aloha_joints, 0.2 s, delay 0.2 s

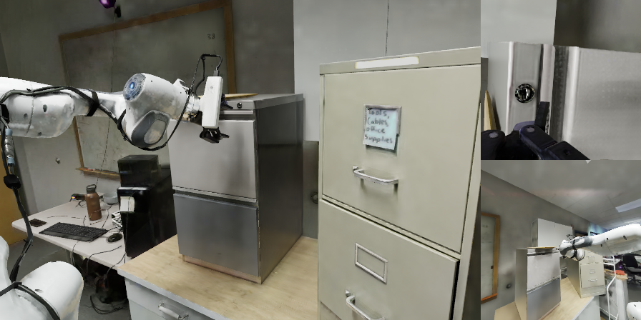R joints 125 31 -124 -125 52 173 -123, 644 29 615, 92 -11 -36, -37 -5 -93, 87. Camera -174 -560 735, 81 54 -23, 55 -83 -5
[2.189, 0.540, -2.172, -2.185, 0.914, 3.016, -2.143, 1.00]

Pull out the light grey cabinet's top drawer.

[2.184, 0.513, -2.154, -2.189, 0.911, 3.001, -2.131, 1.00]
